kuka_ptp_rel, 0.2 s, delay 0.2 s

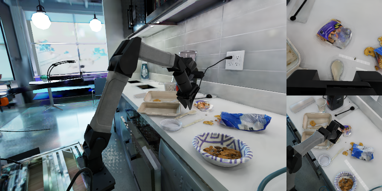R joints -2 116 101 -41 0 0, 491 -16 43, 56 -2 -83, -3 -100 0, 25. Camera -103 -444 283, 58 78 -23, 80 -60 -4

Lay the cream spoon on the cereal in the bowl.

PTP_REL {A1 0.28, A2 0.19, A3 -0.77, A4 0.50, A5 0.97, A6 1.44}
GRIP(25.4)
